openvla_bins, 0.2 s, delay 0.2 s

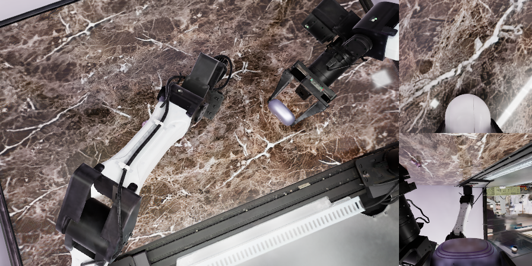R 177 -48 616, -66 69 31, 68 72 -15, 64. L 17 -99 780, 19 -19 96, 87 49 -8, 40. Camera 766, 0 -18 -98

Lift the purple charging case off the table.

128 128 128 129 128 128 161 128 128 128 128 128 128 96
